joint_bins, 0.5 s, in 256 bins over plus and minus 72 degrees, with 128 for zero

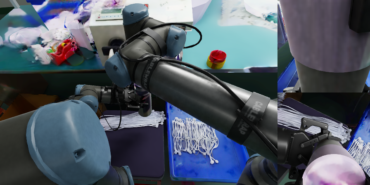R joints -39 -96 -90 -84 91 24, 435 62 185, 0 1 -100, 45 -90 0, 78. L joints -67 -90 -134 -74 25 121, 440 49 80, 16 -93 -34, -98 -17 0, 78. Camera 1 0 700, 60 11 -79, 7 -99 -9

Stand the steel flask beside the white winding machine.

128 128 127 130 128 165 113 128 128 128 128 128 128 108
